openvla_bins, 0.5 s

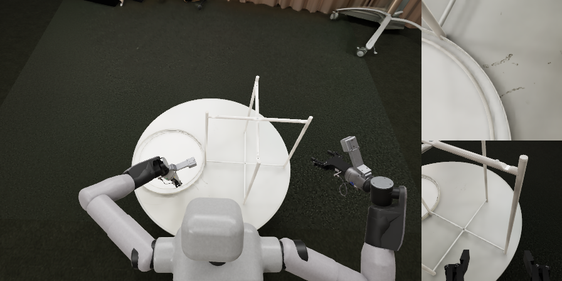R 446 64 1000, -33 -35 88, 92 -34 21, 70. L -171 232 1385, 25 42 87, 37 79 -49, 8. Camera 1376, 0 -51 -86

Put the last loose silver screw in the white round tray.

128 128 128 128 128 128 255 95 131 175 129 126 125 0
